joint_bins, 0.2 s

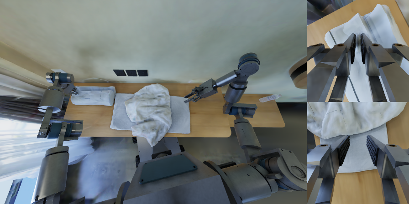R joints 156 -62 -100 -88 75 135 -22, 403 -270 238, 2 42 -91, 90 -41 -17, 32. L joints -163 -79 142 -10 -30 67 -56, 709 652 116, 20 37 -91, 79 -61 -8, 9. Camera 246 20 874, 28 -6 -96, -21 -98 0

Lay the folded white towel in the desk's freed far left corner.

128 128 128 128 128 128 128 88 128 128 129 128 127 127 128 0
